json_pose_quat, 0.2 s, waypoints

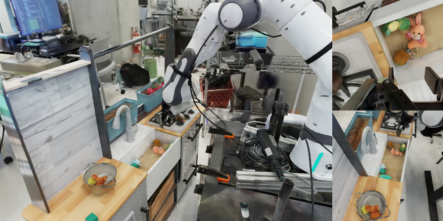R 615 -238 75, 18 -11 -98, 46 89 -1, 49. Camera 256 766 715, 30 -83 -47, -94 -33 0
{"arm": {"position": [0.615, -0.238, 0.075], "rotation": [0.102, 0.236, 0.966, -0.032], "gripper": 0.049}}

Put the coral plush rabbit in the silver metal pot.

{"arm": {"position": [0.614, -0.215, 0.056], "rotation": [0.101, 0.217, 0.970, -0.050]}}
